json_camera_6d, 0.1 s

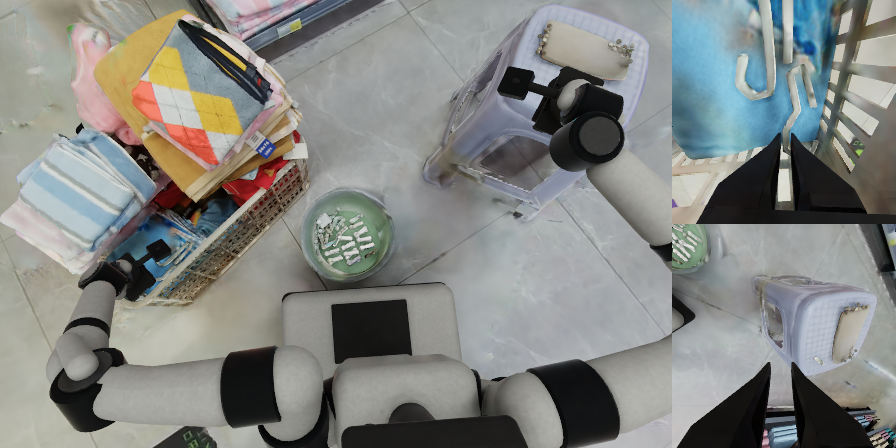R 377 -196 699, 15 -10 98, 39 -91 -15, 23. L -479 147 994, 1 29 96, 70 68 -21, 11. Camera 1249, 0 -22 -98
{"right": {"position": [0.377, -0.196, 0.699], "rotation": [-0.909, -0.407, 0.094, 0.391, -0.908, -0.154], "gripper": 0.023}, "left": {"position": [-0.479, 0.147, 0.994], "rotation": [0.711, -0.674, 0.198, 0.703, 0.679, -0.212], "gripper": 0.011}}

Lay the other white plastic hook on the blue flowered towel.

{"right": {"position": [0.377, -0.196, 0.699], "rotation": [-0.908, -0.407, 0.095, 0.391, -0.908, -0.155], "gripper": 0.024}, "left": {"position": [-0.480, 0.146, 0.994], "rotation": [0.711, -0.675, 0.199, 0.704, 0.681, -0.202], "gripper": 0.018}}
